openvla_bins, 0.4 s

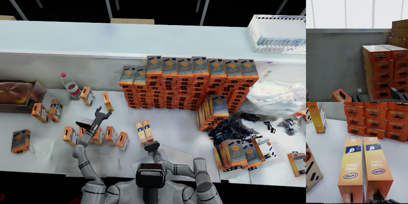R -13 308 1317, -20 -23 95, 96 -25 14, 2. L -324 52 1194, 27 -68 68, 96 24 -14, 66. Camera 1352, 0 -49 -87

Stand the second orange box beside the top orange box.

128 128 128 128 128 128 61 128 128 128 128 128 128 255
